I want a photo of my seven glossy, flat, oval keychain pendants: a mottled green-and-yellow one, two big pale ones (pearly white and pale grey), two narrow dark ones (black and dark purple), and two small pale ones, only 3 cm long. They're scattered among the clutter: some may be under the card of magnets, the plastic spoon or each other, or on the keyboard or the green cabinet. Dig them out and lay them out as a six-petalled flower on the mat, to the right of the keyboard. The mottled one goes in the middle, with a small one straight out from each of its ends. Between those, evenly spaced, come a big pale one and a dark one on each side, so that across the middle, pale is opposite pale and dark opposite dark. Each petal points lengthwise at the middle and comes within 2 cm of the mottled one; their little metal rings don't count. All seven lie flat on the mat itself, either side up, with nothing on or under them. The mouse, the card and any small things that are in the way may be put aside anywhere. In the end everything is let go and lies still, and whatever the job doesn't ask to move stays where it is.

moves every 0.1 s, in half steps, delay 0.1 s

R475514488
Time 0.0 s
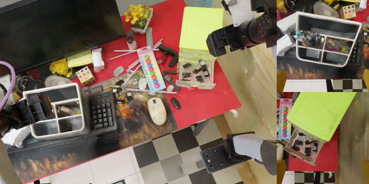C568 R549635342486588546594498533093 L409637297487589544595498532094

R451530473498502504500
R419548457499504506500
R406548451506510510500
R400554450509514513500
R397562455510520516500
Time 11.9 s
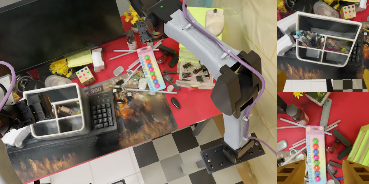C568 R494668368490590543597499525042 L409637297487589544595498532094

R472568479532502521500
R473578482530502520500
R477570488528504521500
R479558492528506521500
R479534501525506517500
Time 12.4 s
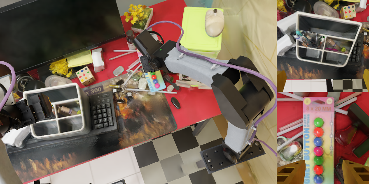C568 R495697356487588545596500529042 L409637297487589544595498532094

R483526503521506512500
R484510510515506510500
R489512508509506504500
R494506508506506501500
R497502505506506501500
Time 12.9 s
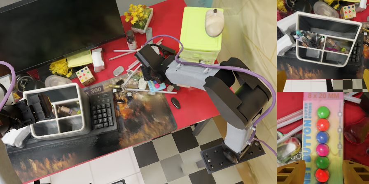C568 R493703355483586549595502530042 L409637297487589544595498532094

R499496506506506501500
R499494506506506501500
R500494504506508501500
R500494504504508500500
R502496505504506500500
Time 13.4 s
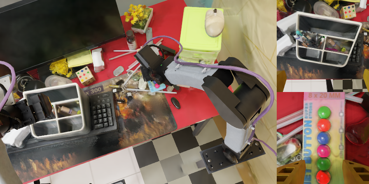C568 R492703355484585550596501529042 L409637297487589544595498532094

R503496504
R501498503
hold
hold
hold
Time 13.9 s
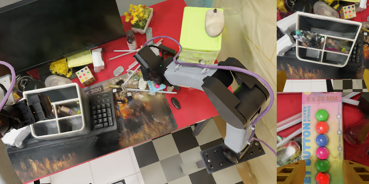C568 R493702356485584552596501527042 L409637297487589544595498532094

R497514501497500496500
R495528502496500496500
R494534504494500495500
R493526505496498496500
R491506509
R491500509
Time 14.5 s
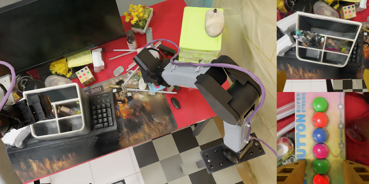C568 R493708355488586549596499526042 L409637297487589544595498532094

R492500507
R492500507
R492500507
R493500505
R494500504
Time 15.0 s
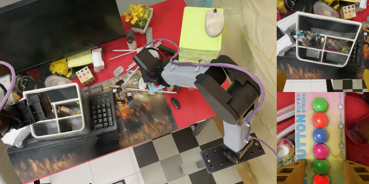C568 R492708356487586550596499526042 L409637297487589544595498532094

hold
hold
hold
hold
hold
R501500498498500499460
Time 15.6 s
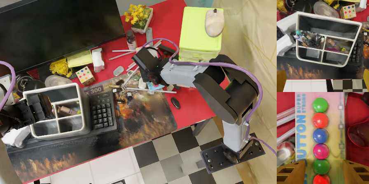C568 R492708357487586550596499526042 L409637297487589544595498532094

R501500498498500499460
R502502496498500499480
R504502496498500499481
R502502496498500499481
R504502496
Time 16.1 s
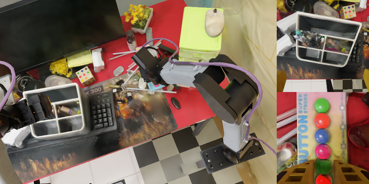C568 R492708357487586550596499526020 L409637297487589544595498532094

R505470485503498504490
R508436475509496509490
R514386458510496512490
R514342449513498513490
R512316448512502513490
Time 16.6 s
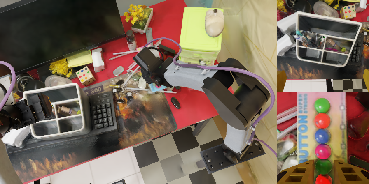C568 R493696352484584552596501529020 L409637297487589544595498532094

R521316448507506508490
R531318455504512504490
R546318458504516502490
R564322465501520498490
R576324473502524496490
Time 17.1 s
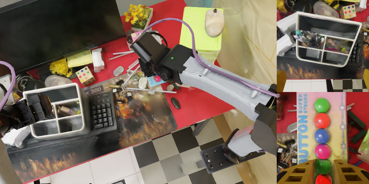C568 R494661345480582554596505528020 L409637297487589544595498532094

R597340499502530496490
R616356522500534496490
R634412567499542493490
R634466598497544492490
R614534612494538490490
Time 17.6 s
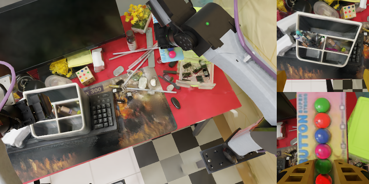C568 R513633354491580559600507506020 L409637297487589544595498532094

R591562619496532494490
R562568609502524501490
R544570605511522505490
R520570577507514504490
R502568555504508502490
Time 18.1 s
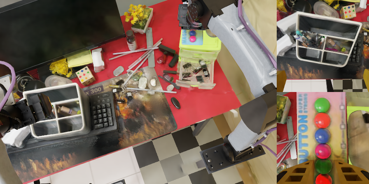C568 R530651371507586551599500486020 L409637297487589544595498532094

R493542537505504503490
R494522526507504504490
R496510522509504504490
R496510521508504502490
R497510519507504504490
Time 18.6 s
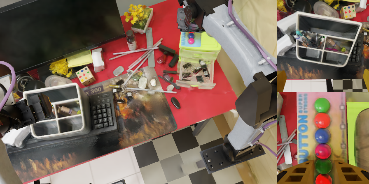C568 R529657373509587549599498486020 L409637297487589544595498532094

R498508517507504504490
R498504517508504502490
R498500517510504503490
R498500517510504503490
R500500518510504503490
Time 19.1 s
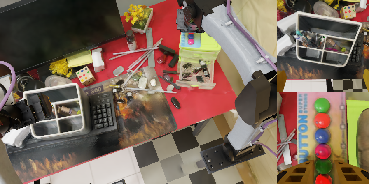C568 R529659374509587549599498486020 L409637297487589544595498532094

R500496513507504504490
R501492512508504502490
R503494508
R504496504
R506496501
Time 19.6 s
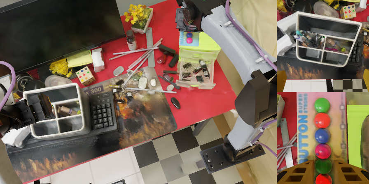C568 R528659376508586551599500485020 L409637297487589544595498532094

R505496498
R505496498
R504496497
R503496499
R501496498
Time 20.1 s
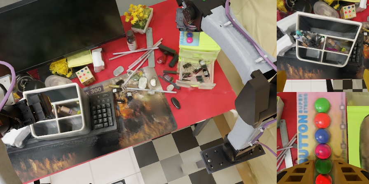C568 R529659376509585552599499484020 L409637297487589544595498532094

R501496498
R501496498
R501496498
R501496498
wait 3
R501502498497498501490 L523512516498502499491
R501508498496498500490 L547522530496506498491
R501510498 L579542553492510498484
R497514496 L594552567490510497488
R496512496494498499514 L599562579489506499483
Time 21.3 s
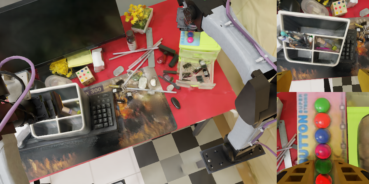C568 R529659376509585552599499483020 L422642303494591541597497522074

R496512496494498499514 L599572585487504498489
R497512496496498500512 L596578586488504501484
R496512496 L596578586488504501489
R496512496 L598580587488506501484
R497512496 L600582586488508501489
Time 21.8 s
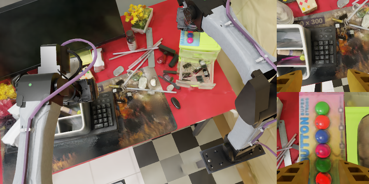C568 R529659376509585552599499483032 L443656316499595530599497511050

R497484496504498502500 L599580587490510502494
R496456498511498505500 L602572591493512501500
R496432498509498504500 L600574590493512501500
R496408498509498504500 L600582586491514500500
R496396498503498504500 L595594574488516501500
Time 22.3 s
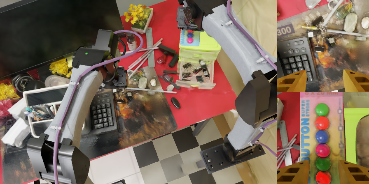C568 R529652377508584554599501483032 L466677333502599516600499499042

R499414493492498498500 L590598567488518501500
R499466488485498495500 L575600551487518500500
R502512483479498492500 L561598539487516498500
R504532479479498492500 L538590523487512500500
R501522489487498496500 L523582512488510501500
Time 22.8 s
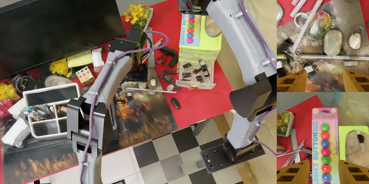C568 R529640376508584554599501483032 L479699343501600506599500490042

R497510496494498499500 L515562505490508502500
R496506500 L513548504491508500500
R495504502 L514528503494508499500
R495504502 L513516502496506498500
R495502502 L512508499498506499500
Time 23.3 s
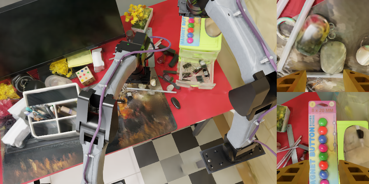C568 R529642376509585552599500484032 L479707344500600502599501489042

L512508499
L512508499
L510508498496506498500
L510508498
L506508496
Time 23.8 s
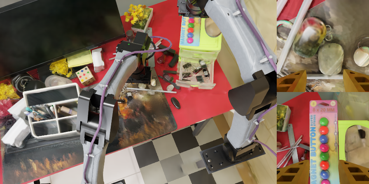C568 R529642376508585551599500484032 L480707344501600503599500487042

L503506495
L500502496
L498500495
L498498495
L496500494
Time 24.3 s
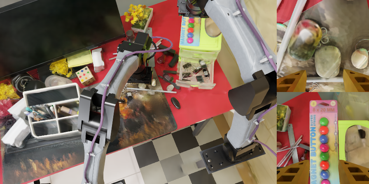C568 R529642376508585551599500484032 L481708344501600502599499486042

L496500494
L496500494
L496500496
L497500496
hold
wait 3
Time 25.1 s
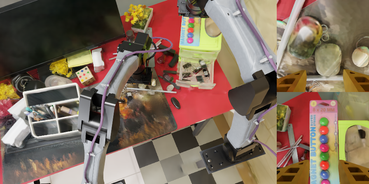C568 R529642376508585551599500484032 L481708344501600501599499486042

L504512497499502502504
L510526494496506503500
L510532494496506503500
L509536496495506502500
L505524498
L503514504
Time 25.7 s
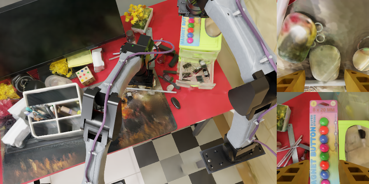C568 R529642376508585551599500484032 L482712342499600498599500484045

L503508504
L503508504
L503508504
L503508504
L503508504
L503508504
L503508504
L503508504
L503506504
L501506503
L502506501
L502506501
L502506501
L502506501
L502506501
L502506501
L502506501
L502506501
L502506501500500500460
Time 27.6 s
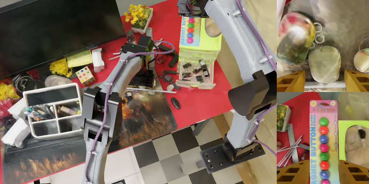C568 R529642376508585551599500484032 L482712342499600498599500483045

L502506501500500500460
L498506499499500502468
L498506499499500502468
L498506499499500502468
L504502497
L508498497
L508468497504500500490
L506436496510500498490
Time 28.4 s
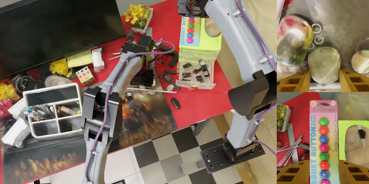C568 R529642376508585551599500484032 L483712343500600498598500482033

L505390489513514497490
L505344485517530497490
L514312453517566497490
L520292423514598498490
L525316392513620502490
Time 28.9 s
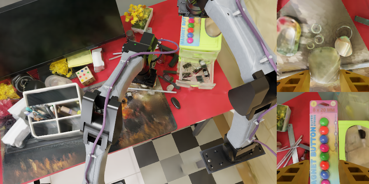C568 R529642376508585552599500484032 L487698340502600503591499459033

L522360366507632508490
L516422351503636513490
L514460355505636512490
L511504380510630507490
L516528410516624499490
